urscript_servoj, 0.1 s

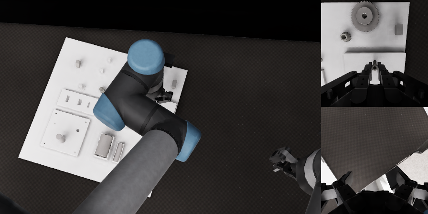R joints -203 -116 116 -89 -91 17, 328 -247 310, -1 -1 -100, -64 -77 1, 85. L joints -211 -65 104 -129 -90 -17, 569 63 64, -1 1 -100, -25 -97 -1, 11. Camera 239 20 1111, 28 1 -96, 4 -100 0
servoj([-3.5423, -2.0324, 2.0306, -1.5604, -1.5840, 0.2893]) # right
rq_move(0) # right
servoj([-3.6852, -1.1299, 1.8140, -2.2488, -1.5665, -0.2909]) # left
rq_move(221) # left

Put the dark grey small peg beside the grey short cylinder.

servoj([-3.6843, -1.1429, 1.8080, -2.2354, -1.5668, -0.2900]) # left
rq_move(254) # left
